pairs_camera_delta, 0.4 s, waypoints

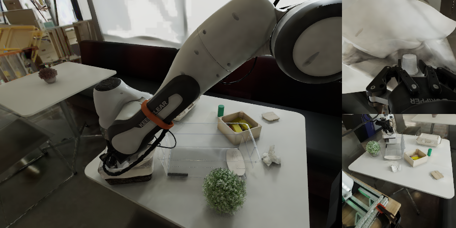R -185 182 706, -6 76 65, -66 46 -60, 53. Camera 573, -7 -83 -56

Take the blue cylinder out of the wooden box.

position x=+3 y=-69 z=-42 rotation rx=-0.5 ry=+0.8 rz=+0.1 grip=+1
